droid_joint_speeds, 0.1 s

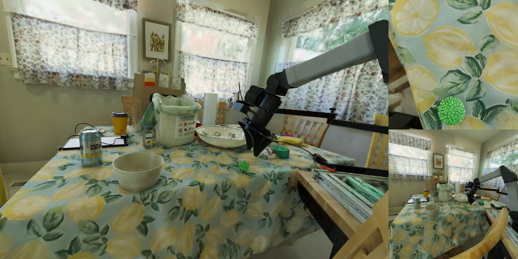R joints -44 109 86 -51 -20 -53, 304 -257 83, 42 7 -90, 20 -98 2, 62. Camera 445 349 276, 14 -97 -22, -99 -16 7

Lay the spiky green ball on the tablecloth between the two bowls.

[-0.01, -0.03, -0.04, 0.07, 0.00, 0.05, 0.16]
